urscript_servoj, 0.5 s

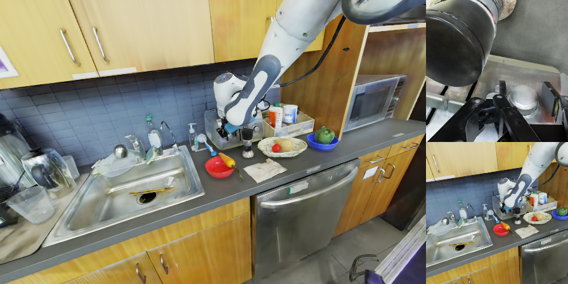R joints 36 43 -24 -97 -15 152 36, 731 150 106, 37 -27 -89, 12 96 -24, 45. Camera 77 559 451, 82 -38 -43, -46 -88 -12
servoj([0.6346, 0.7425, -0.4239, -1.6960, -0.2536, 2.6546, 0.6259])
rq_move(121)

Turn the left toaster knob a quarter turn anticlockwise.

servoj([0.6390, 0.7484, -0.4296, -1.6916, -0.2584, 2.6575, 0.6334])
rq_move(238)
